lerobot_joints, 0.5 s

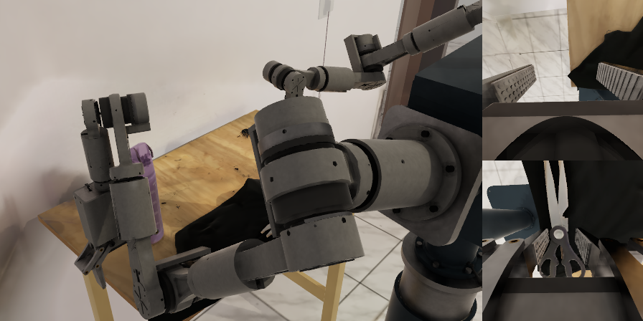R joints -29 103 44 -77 47 105 -11, 321 13 43, -1 0 -100, 100 -3 -1, 41. L joints 43 92 -98 -108 -23 150 -28, 371 430 110, -2 0 -100, -3 -100 0, 81. Camera -205 710 750, 58 -60 -55, -72 -70 0
{"right_j1.pos": -29.3, "right_j2.pos": 102.6, "right_j3.pos": 44.0, "right_j4.pos": -76.6, "right_j5.pos": 47.0, "right_j6.pos": 105.0, "right_j7.pos": -11.0, "right_grip.pos": 51, "left_j1.pos": 42.9, "left_j2.pos": 92.4, "left_j3.pos": -98.4, "left_j4.pos": -108.0, "left_j5.pos": -22.9, "left_j6.pos": 150.4, "left_j7.pos": -27.9, "left_grip.pos": 100}

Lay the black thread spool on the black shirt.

{"right_j1.pos": -28.5, "right_j2.pos": 102.3, "right_j3.pos": 44.8, "right_j4.pos": -77.3, "right_j5.pos": 47.9, "right_j6.pos": 106.2, "right_j7.pos": -10.8, "right_grip.pos": 54, "left_j1.pos": 42.9, "left_j2.pos": 92.4, "left_j3.pos": -98.4, "left_j4.pos": -108.0, "left_j5.pos": -22.9, "left_j6.pos": 150.4, "left_j7.pos": -27.9, "left_grip.pos": 100}
